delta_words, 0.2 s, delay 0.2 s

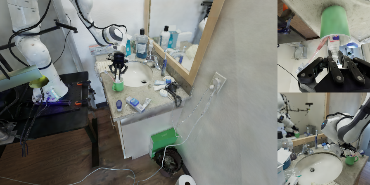R -140 541 708, -5 62 -78, 100 1 -6, 23. Camera 658, 0 69 72, 100 -1 0

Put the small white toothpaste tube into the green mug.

R down 11 away 2 tipaway 1 tipright 1 close 23
